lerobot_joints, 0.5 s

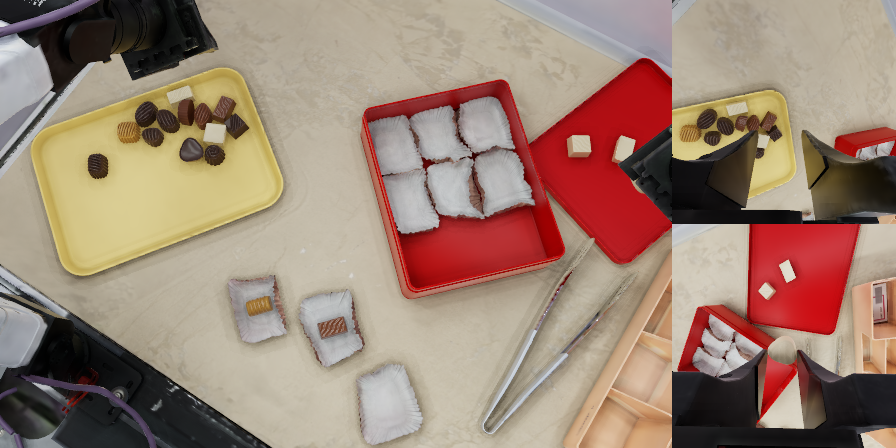R joints 15 122 120 -53 8 30, 506 -166 173, 58 2 -82, -24 -95 -19, 32. L joints 8 88 67 -31 -6 -39, 389 357 134, 58 19 -79, 66 -68 32, 52. Camera 153 -2 751, 22 14 -96, 53 -85 0
{"right_j1.pos": 15.4, "right_j2.pos": 121.6, "right_j3.pos": 120.4, "right_j4.pos": -52.9, "right_j5.pos": 7.8, "right_j6.pos": 30.1, "right_grip.pos": 37, "left_j1.pos": 8.3, "left_j2.pos": 87.9, "left_j3.pos": 67.1, "left_j4.pos": -30.8, "left_j5.pos": -5.7, "left_j6.pos": -39.1, "left_grip.pos": 60}

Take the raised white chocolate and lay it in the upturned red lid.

{"right_j1.pos": 14.0, "right_j2.pos": 129.5, "right_j3.pos": 119.8, "right_j4.pos": -39.4, "right_j5.pos": 20.0, "right_j6.pos": 21.5, "right_grip.pos": 25, "left_j1.pos": 11.2, "left_j2.pos": 102.0, "left_j3.pos": 75.4, "left_j4.pos": -40.9, "left_j5.pos": -12.9, "left_j6.pos": -39.8, "left_grip.pos": 60}
